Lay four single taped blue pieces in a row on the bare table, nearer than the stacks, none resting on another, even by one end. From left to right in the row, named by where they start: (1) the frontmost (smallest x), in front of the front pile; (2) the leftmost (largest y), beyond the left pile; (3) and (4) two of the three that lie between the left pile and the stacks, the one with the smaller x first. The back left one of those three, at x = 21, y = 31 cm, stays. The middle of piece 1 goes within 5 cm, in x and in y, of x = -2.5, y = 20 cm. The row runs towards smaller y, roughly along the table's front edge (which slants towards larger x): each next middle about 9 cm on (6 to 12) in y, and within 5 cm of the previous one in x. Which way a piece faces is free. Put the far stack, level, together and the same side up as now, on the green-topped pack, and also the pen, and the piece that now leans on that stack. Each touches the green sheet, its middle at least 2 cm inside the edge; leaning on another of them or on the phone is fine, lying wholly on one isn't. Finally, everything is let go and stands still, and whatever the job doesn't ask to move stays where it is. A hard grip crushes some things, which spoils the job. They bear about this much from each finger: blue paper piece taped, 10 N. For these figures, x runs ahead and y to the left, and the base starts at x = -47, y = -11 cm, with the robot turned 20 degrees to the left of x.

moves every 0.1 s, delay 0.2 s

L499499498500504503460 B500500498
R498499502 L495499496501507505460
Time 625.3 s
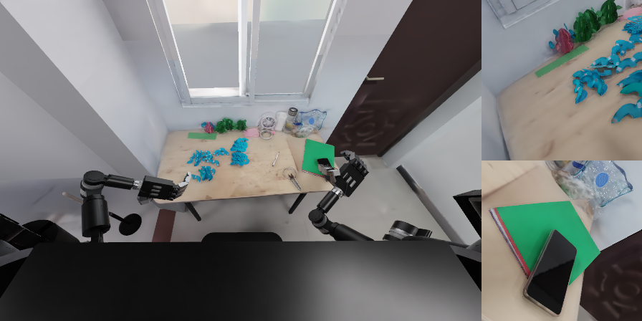C554 R616684374481574564402493479114e613647265 L395696361468535588594501534114e381647270 E500554

R498499502 L492498491501514511475
R498499501 L490497487501520516469
R498499501 L488496486501522518500
L488497485501523519500
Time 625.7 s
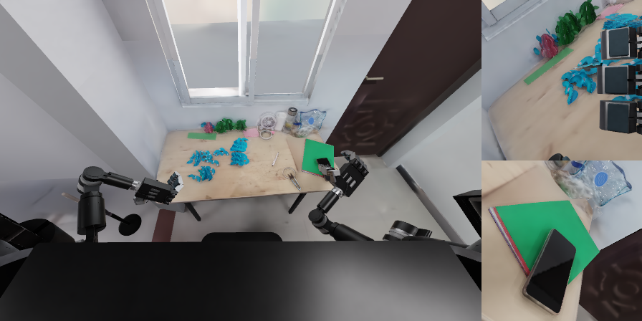C554 R616684374481574564402493479114e613647265 L394696357483530594598516513045e374645271 E500554

L487497485502524519500
L487496485502525519500
L488496485501524519500
L488496485501524519500
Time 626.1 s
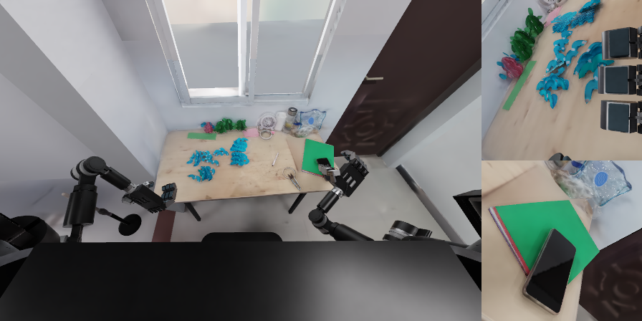C554 R616684374481574564402493479114e613647265 L389694350511526596588543478044e362641272 E500554

L489496486502523518500
L489497486502522517500
L491498490501516512500
L494498495500509508500
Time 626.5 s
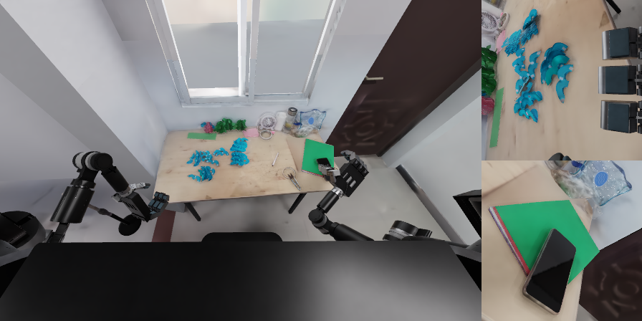C554 R616684374481574564402493479114e613647266 L385693343537531588560564452044e353636275 E500554

L497499499500504504500
hold
hold
hold
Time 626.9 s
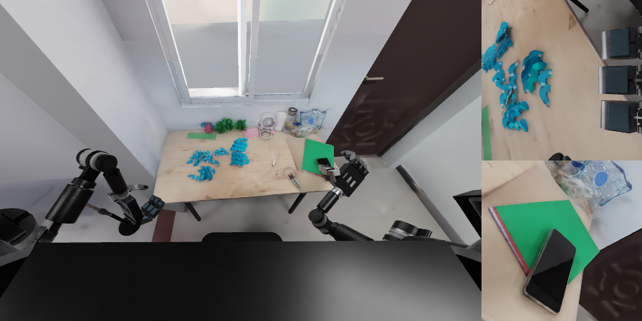C554 R616684375481575564402493479114e613647265 L383693341542535584551568447044e350634276 E500554

B505499495
B510497489
B514496484
B518495481
B519495479
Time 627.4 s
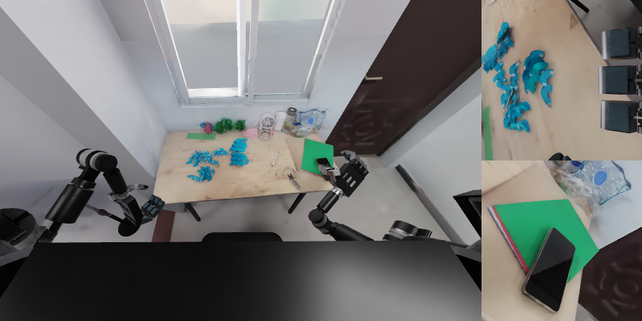C554 R617684375481575564402493479114e613647266 L384693342542534584551568447044e350634277 E500554

B519494478
B519494478
B519494478
B519494478
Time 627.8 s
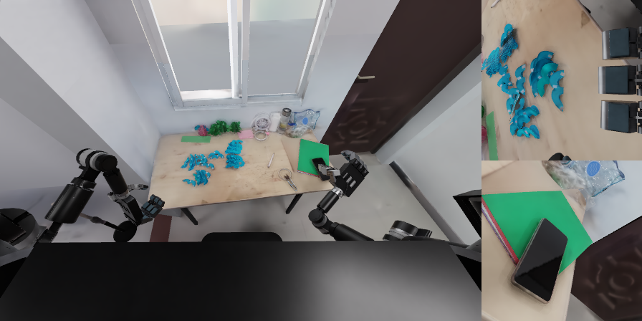C553 R617680369481575564402493480114e614644260 L385689337542534584550568447044e351630272 E500554

B519495478
B519495478
B519495478
B519494478
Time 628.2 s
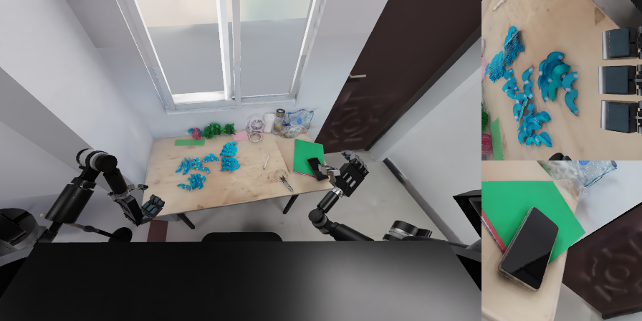C554 R617680374481575564402493479114e614644265 L384689340542534584551568447044e351630275 E500554

B519494478
B519494478
B519494478
B519494478
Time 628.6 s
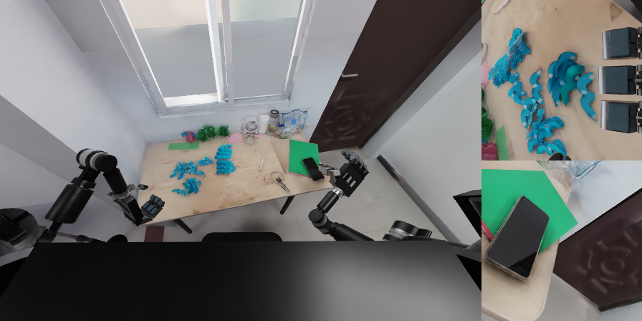C554 R616680371482575564402493480114e612643262 L383688340542534584550568447044e349630275 E500554

B518494477
B519495477
B519495478
B519495478
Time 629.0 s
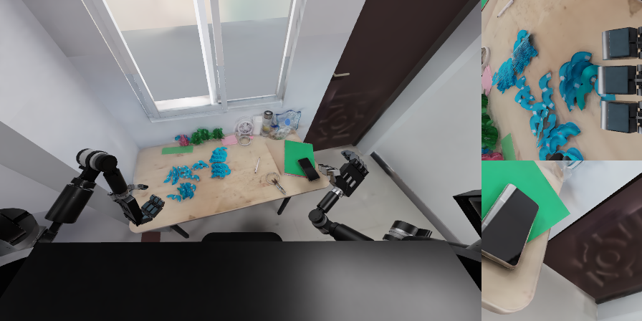C554 R618682369482575564402493481114e613645260 L385690340543534583550568446044e350631275 E500554

B519494478
B519494478
B519494478
B519495477
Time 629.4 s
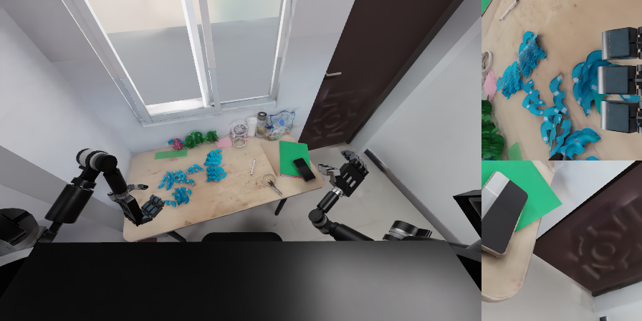C553 R617677375482575564402493480114e612640266 L383686344543534584550568447044e349627279 E500554

B519495477
B519495477
B519494478
B519494478
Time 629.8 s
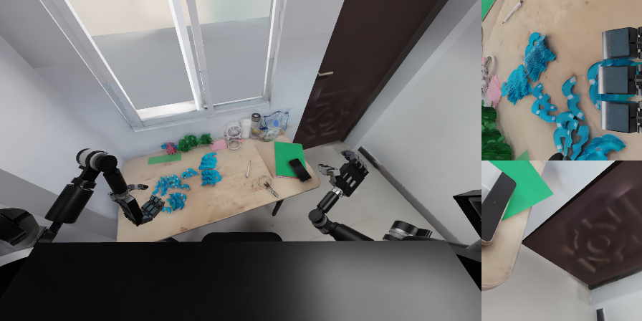C554 R621680374482575564402493480114e617643265 L388688343542534584550568447044e354629278 E500554

B519494478
B519495478
B519495478
B519495478
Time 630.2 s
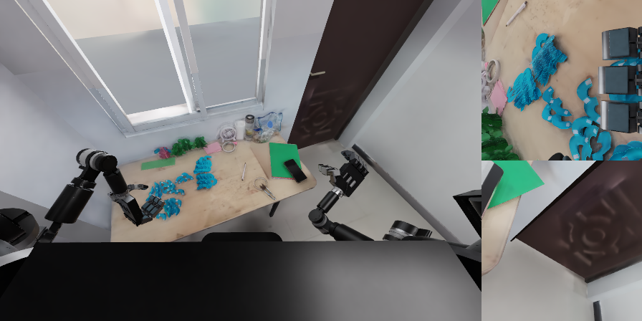C553 R617679377481575564402493479114e613642268 L384687345542534584551568447044e350628280 E500554

B519495478
B519494477
B519494478
B519494477
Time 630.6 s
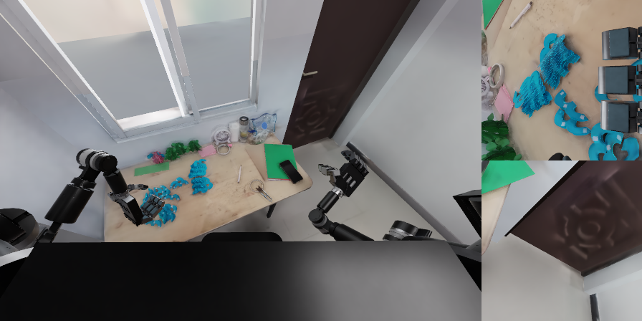C554 R617682373481575564402493479114e614645264 L384691340542534584551568447044e350632274 E500554

B520495477
B520495478
B520495478
B519495478
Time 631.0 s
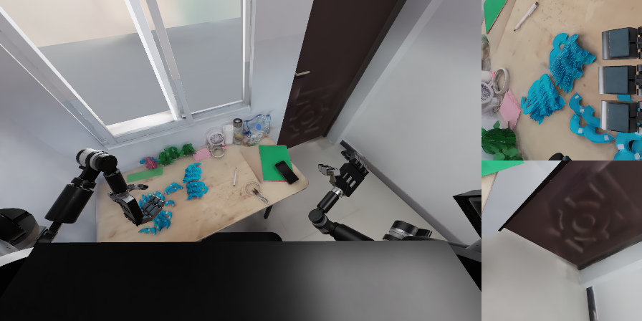C554 R619681374481575564403493479114e616644265 L386690339541534584551568447044e353631274 E500554

B519495478
B519495477
B519495477
B519494478
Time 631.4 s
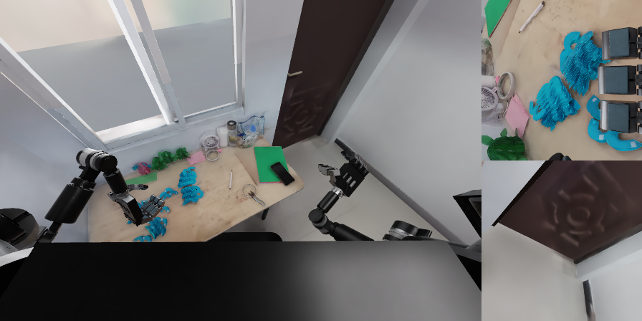C554 R619681372481575564402493480114e615645263 L386690340542534584550568447044e352631275 E500554

B519494478
B519494478
B519495478
B520495478
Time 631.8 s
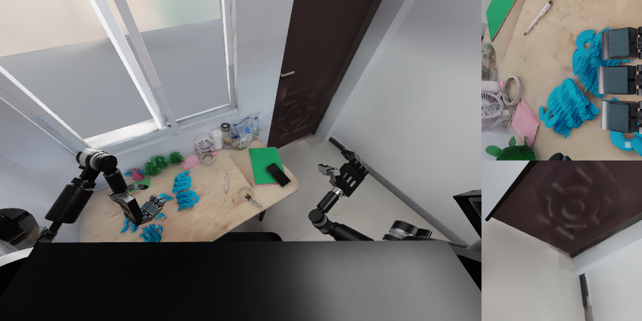C554 R622679369482575564402493480114e618642260 L389688338542534584550568447044e355629273 E500554

B520495478
B520495478
B519495477
B519495477
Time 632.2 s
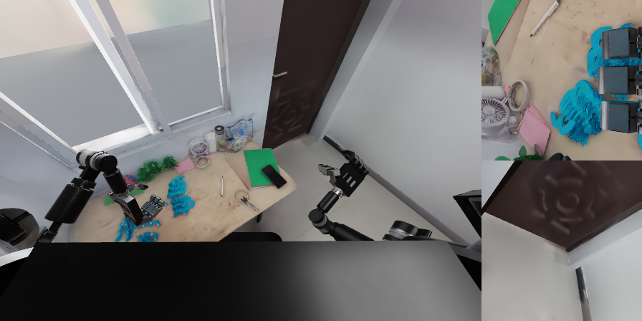C554 R619682370482575564402493480114e615646261 L386691339543534584550568447044e351632274 E500554

B519495477
B519495478
B520495478
B520495478
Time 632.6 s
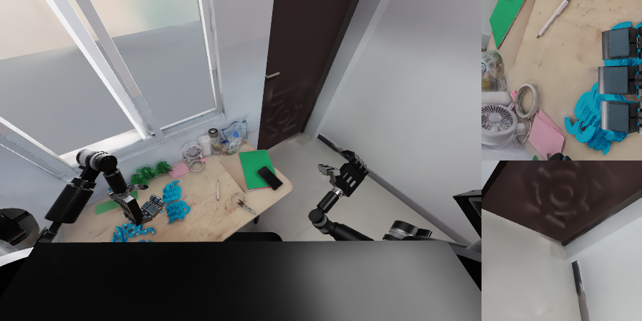C555 R621682366482575564402493480114e617645257 L388690335542534584550568447044e354631270 E500554

B519495478
B519495478
B519495478
B519495478
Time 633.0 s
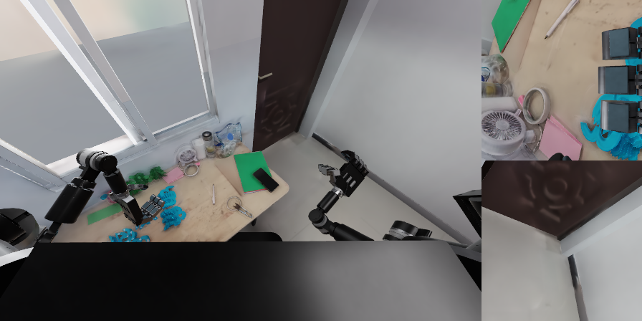C554 R614679370482575564402493480114e611642261 L381688337542534584550568447044e347629273 E500554

B520495478
B520495477
B520495477
B519495478
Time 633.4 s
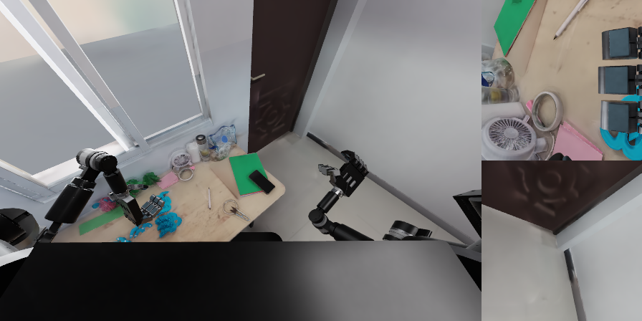C554 R621677373482575564402493480114e618641264 L388686342542534584550568447044e354627277 E500554

B519495478
B519495478
B519495478
B520495478
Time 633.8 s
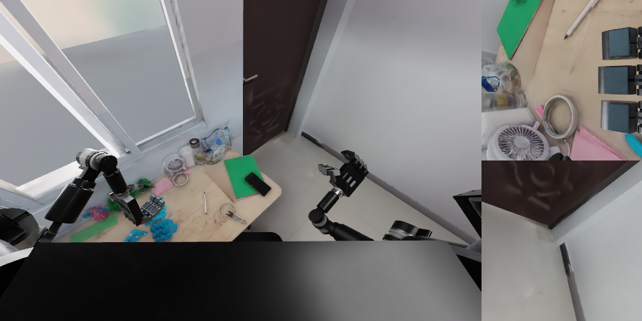C554 R619680371482575564402493481114e614643262 L386689341543534583550568446044e351630277 E500554

B520495477
B520495477
B520495477
B519495478
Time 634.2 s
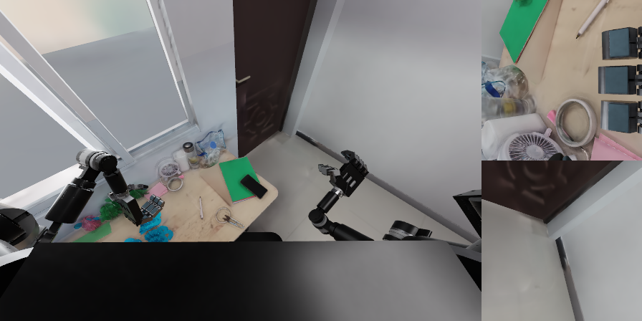C554 R618681376481575564403493479114e616644266 L386689341541534584551568447044e352630276 E500554

B519495478
B519496478
B519496478
B519496478
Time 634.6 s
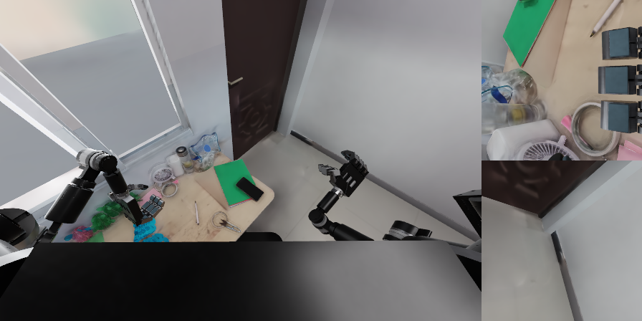C554 R618681372482575564402493480114e615645263 L385690340542534584550568447044e351631275 E500554

B520495478
B515496483
B510498489
B506499493
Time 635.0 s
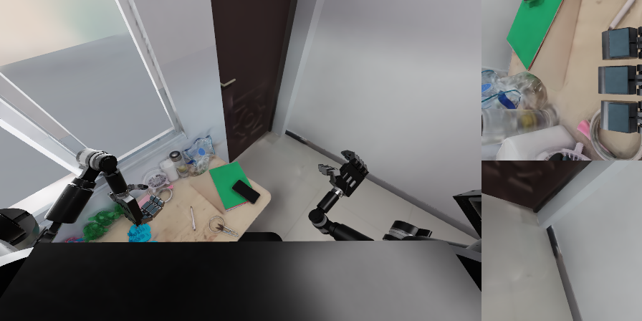C554 R619682373481575564402493479114e616645264 L386690339541534584551568447044e353631273 E500554

hold
hold
hold
hold
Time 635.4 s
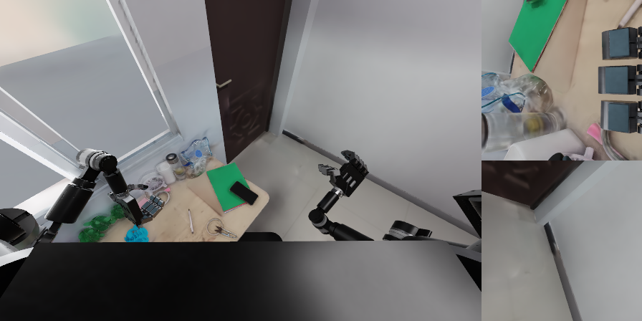C554 R615680373481575564402493479114e612644264 L382689339542534584551568447044e349630274 E500554

L499500497501504503500
L497500495501508505500
L494500490501515511500
L491500486501521517500
L490500485501523518500
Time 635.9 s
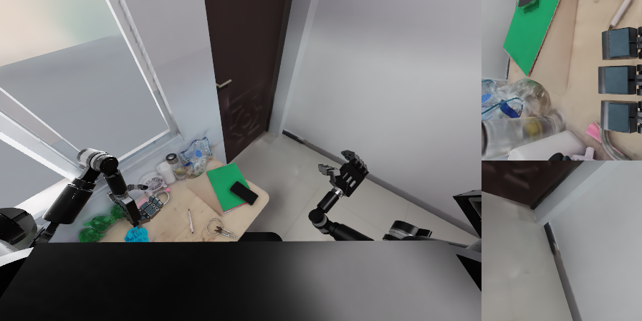C554 R615680373481575564402493479114e612644264 L381689337549537579537573442044e346628275 E500554

L490499485502524519500
L489499485502525519500e489485509
L489499485502525519500e491487508
L490500485502525519500
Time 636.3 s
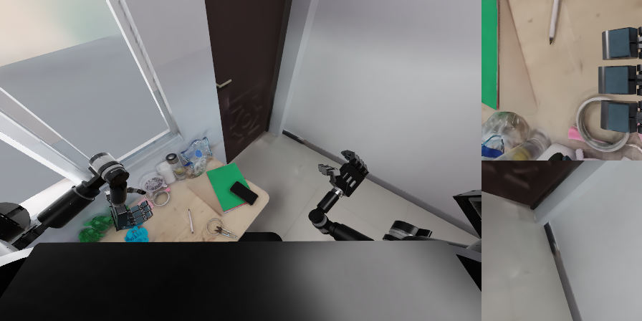C554 R615680373481575564402493479114e612644264 L377689330561550561498578438044e342624277 E500554

L491499485502525519500
L491498485502524520500
L492497485502524520500
L494495484502524520500e503500500
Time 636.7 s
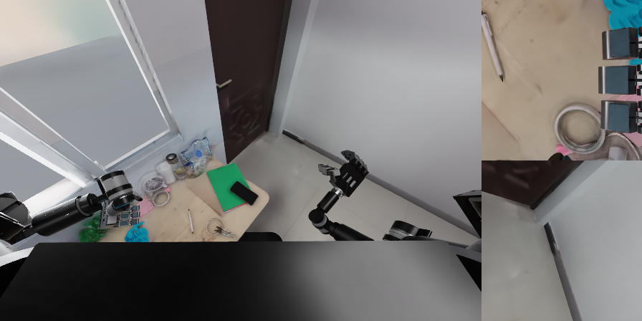C554 R615680373481575564402493479114e612644264 L373689323563568537453572449044e340620278 E500554

L495494483502523520500e504501500
L497492484502523521500
L498491484502523522500
L500489483502522521500
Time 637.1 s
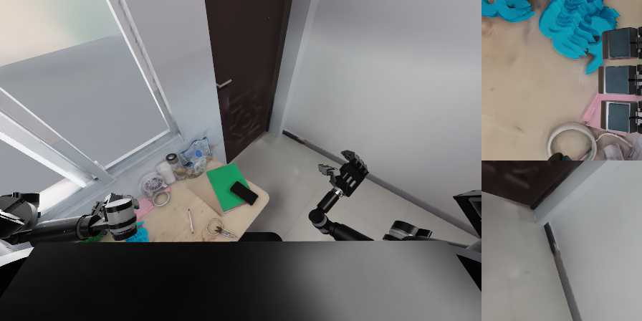C554 R615680373481575564402493479114e612644264 L370687315547587515416549478044e342621276 E500554

L501488483502522521500
L502487484503521521500
L504486484503519521500e505509480
L504489488503513515500e500506476
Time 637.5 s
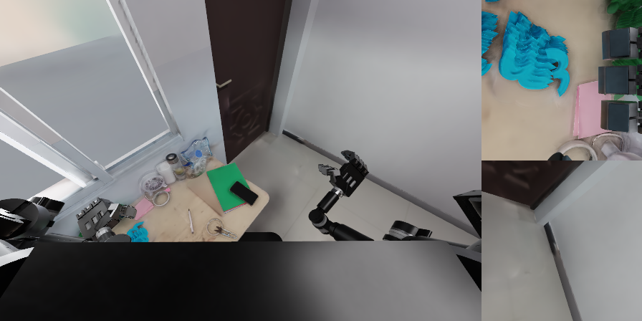C554 R615680373481575564402493479114e612644264 L370683308522597506403522506044e344624274 E500554

L504493492502509508500
L502497496501504504500
Le499500495
Le498499496
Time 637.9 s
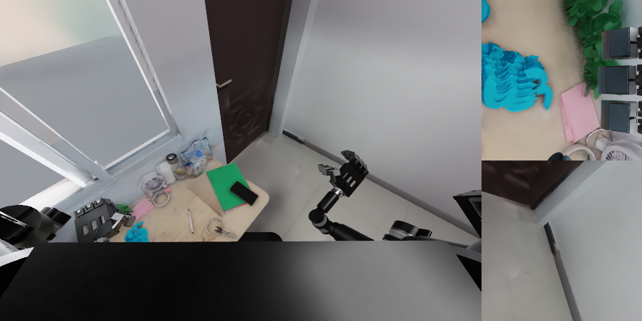C554 R615680373481575564402493479114e612644264 L371679304503600506403502524044e346626268 E500554

hold
R500507500e500507500 L500507500e499506501
R500514500e500514500 L500514500e499513501
R500518500e500518500 L500517500e498516500
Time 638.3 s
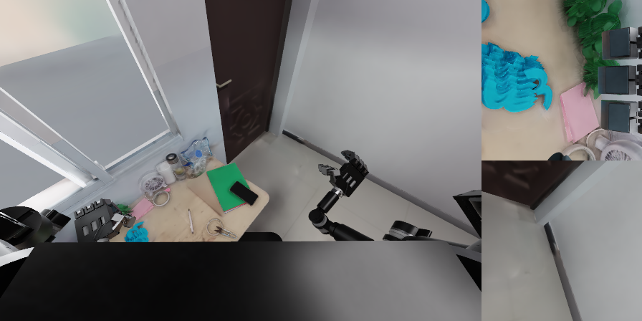C554 R615681373481575564402493479114e612645264 L371679303503600507403501524044e346627267 E500554

R500518500e500518500 L500517500e498516500
R500517501e500517500 L500518500e499516500
R500517500e500517500 L500518500e499517500
R500517500e500518500 L500517500e498517500
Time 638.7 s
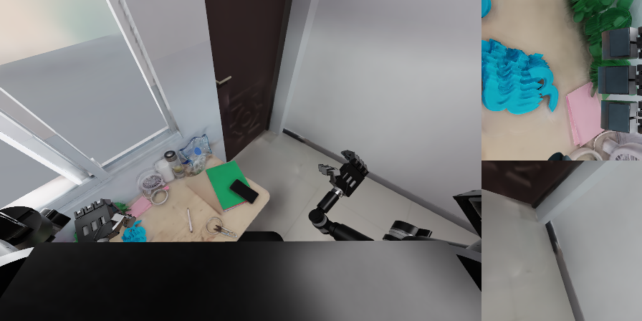C553 R617680374481574564402493479114e614644265 L373678305503600507403501524044e348626269 E500554

R500518500e500518500 L500517500e498517500
R500518500e500518500 L500517500e499517500
R500517500e500517500 L500517500e499516500
R500517500e500517500 L500518500e499516500
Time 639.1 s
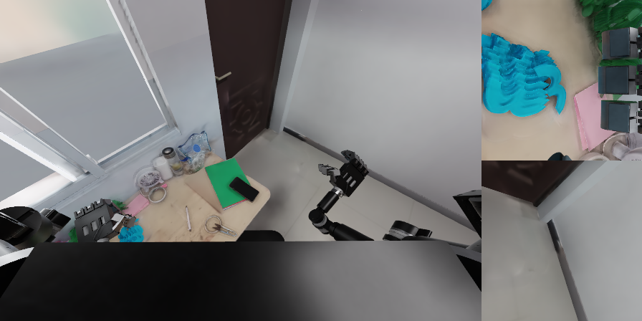C554 R618683374481574564403493479114e616647265 L375682304503600507403501524044e349629267 E500554

R500518500e500518500 L500518500e499517500
R500512500e500512500 L500511500e499511500
R500505500e500506500 L500505500e499505500
R500502500e501503500 L500503500e499502500
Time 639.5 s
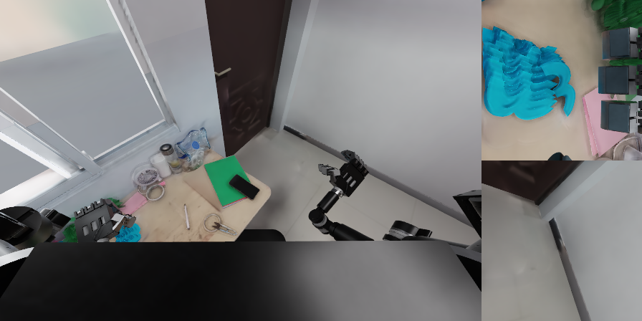C554 R619682374481574564403493478114e616644265 L375680304503600507403501524044e350627267 E500554

R500503500e501504499 L500503500e498503500
R500503500e501505499 L500503500e498504500
R499502500e502506498 L500503500e498505501
R499503500e500505499 L500503500e498504501
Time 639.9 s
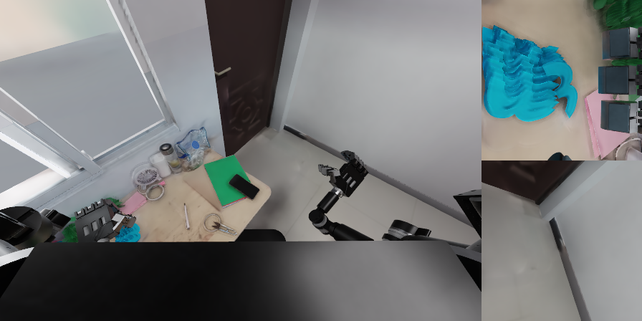C554 R619682374481575564403493478114e616644266 L375680304502600507403501524044e350627267 E500554

R500503500e500504499 L500502500e498503500
R500503500e501505499 L500503500e498503500
R500502500e502506499 L500503500e498504500
R500503500e501504500 L501503500e499503500
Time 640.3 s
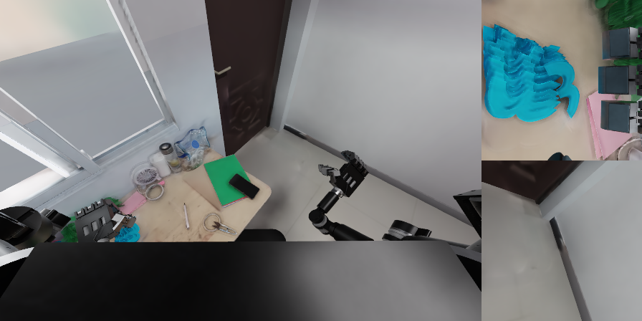C554 R619682374481575564403493479114e616644265 L375680304502600507403501524044e350627267 E500554

R500503500e500504500 L500503500e499503500
R499503500e500505499 L500503500e498503500
R500502501e501505499 L500503500e498504500
Re501503500 L500502500e498502500
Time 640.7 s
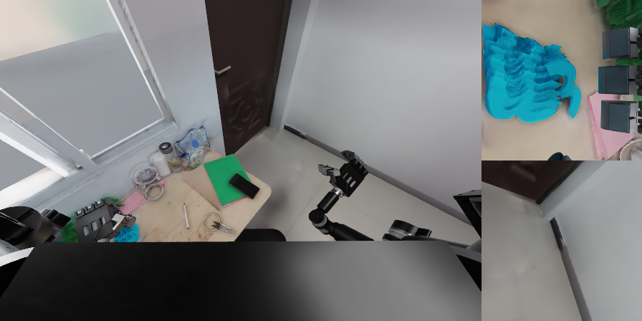C554 R616683372481575564402494479114e613646263 L372682302502600507403501524044e347629265 E500554

Re501501500 Le498500500
Re500501499 Le499500500
Re500501499 Le499500501
Re501501499 Le499500501
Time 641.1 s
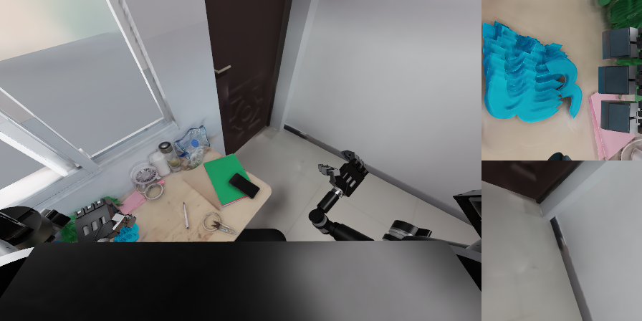C554 R616683372481575564402493479114e613646263 L372681302502600507403501524044e347628265 E500554

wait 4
L496504503499502500496
L492507505499504500500
L483515510500508500500e478484494
L475522515500511500500e472478495
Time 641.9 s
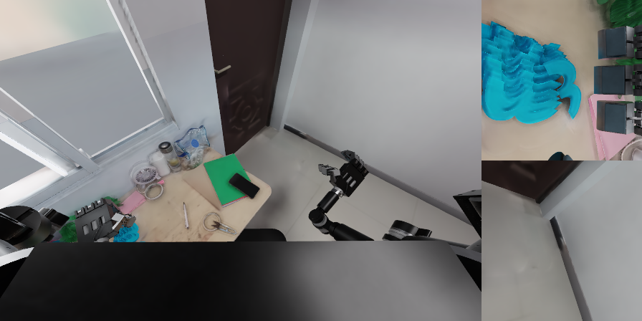C554 R616683372481575564402494479114e613646263 L371682303503600506404502527039e344626266 E500554

L472525514498511501500
L474526514498510501500
L484521508499506501500
L493515502
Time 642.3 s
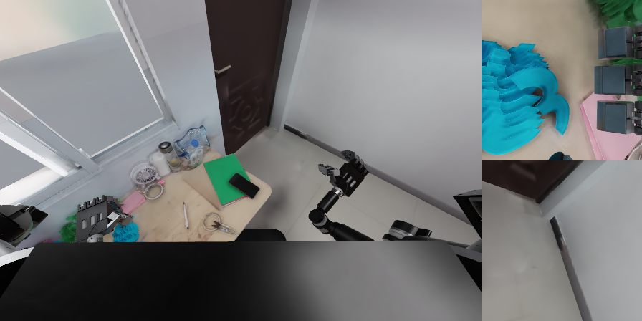C554 R616683372481575564403494479114e613646263 L361692310506600505409503542039e336619265 E500554

L499508500
L500503500
hold
hold
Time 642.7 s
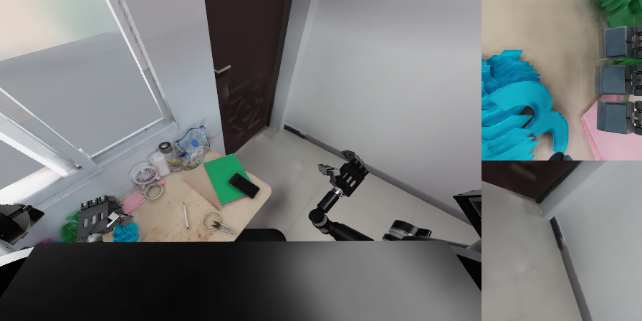C554 R616683372481575564403494479114e613646263 L359696310504600505410502543039e336619266 E500554

hold
L500505500
L500511500
L500515499
L500517499
L500514500
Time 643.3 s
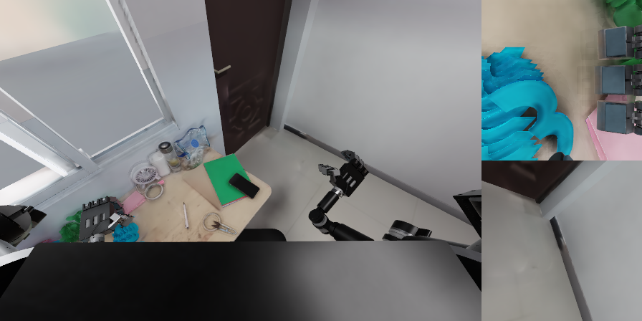C554 R616683372481575564403494479114e613646263 L359700310504600505410502543039e337620265 E500554

L501510500
L501507499500501500495
L502505499500501500495
L501505499500500501494
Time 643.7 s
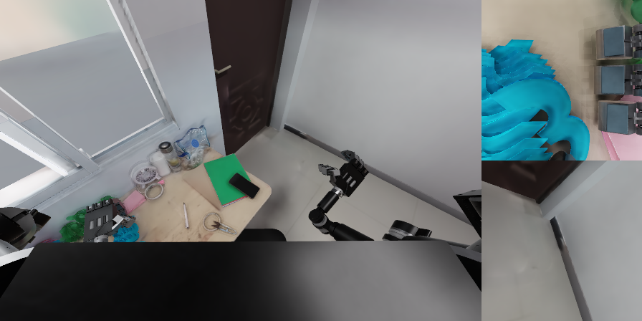C554 R616683372481575564403494479114e613646263 L359703311505600506410502543036e339623263 E500554

L501505499499500501494
L502504499499500500496
L501503499500500500494
L501502500
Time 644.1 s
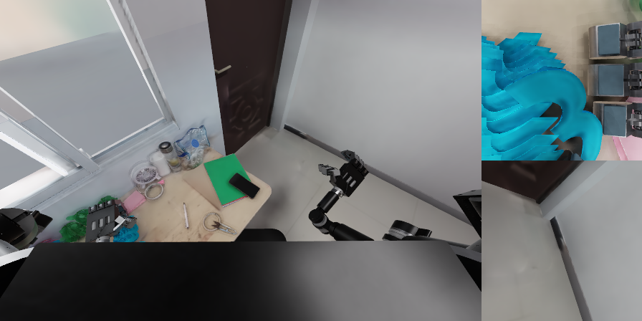C554 R616683372481575564402494479114e613646263 L360705310505600506410502544021e340624262 E500554

hold
L500497500
L500492499
L499484500
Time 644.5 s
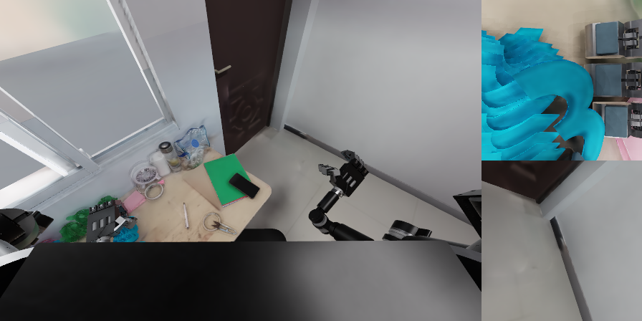C554 R616683372481575564403494479114e613646263 L360705310505600506410502544021e340623263 E500554

L499477501
L499481501
L500488501
L500494500
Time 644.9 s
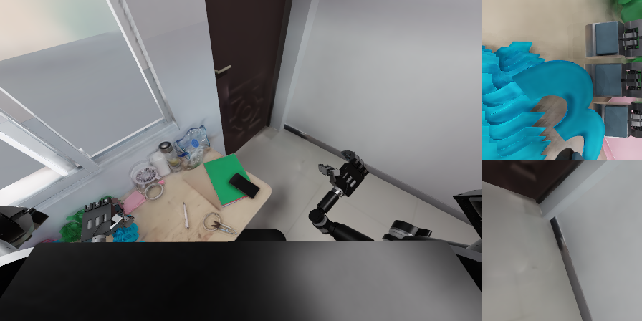C554 R616683372481575564403494479114e613646263 L360699310504600505410502544021e338621264 E500554

hold
hold
hold
L505497502
